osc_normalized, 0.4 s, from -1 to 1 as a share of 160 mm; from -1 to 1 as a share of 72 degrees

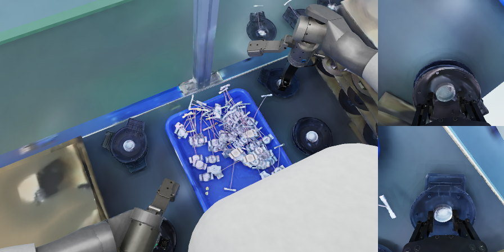R 440 -385 21, 0 0 -100, 76 -65 0, 31. L 167 156 44, -1 0 -100, -71 -71 0, 41. Camera 113 81 895, 33 -14 -93, -40 -92 0

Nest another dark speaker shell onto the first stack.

[-0.132, 0.022, 0.142, -0.005, 0.000, 0.257, 0.60, 0.215, -0.016, 0.149, 0.004, -0.003, 0.021, -0.11]
